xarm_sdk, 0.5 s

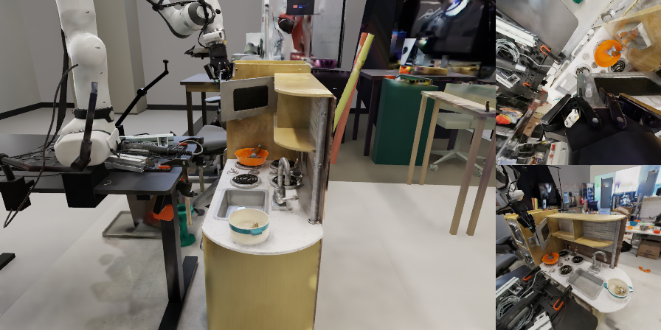R 439 229 382, 19 -23 -95, 73 68 -1, 44. Camera 664 -1162 564, -8 93 -35, 100 9 0
arm.set_servo_cartesian([439.3, 228.8, 381.9, -179.2, 17.2, 133.3])
arm.set_gripper_position(430)

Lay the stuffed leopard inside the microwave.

arm.set_servo_cartesian([439.7, 162.3, 450.0, -180.7, 15.8, 129.5])
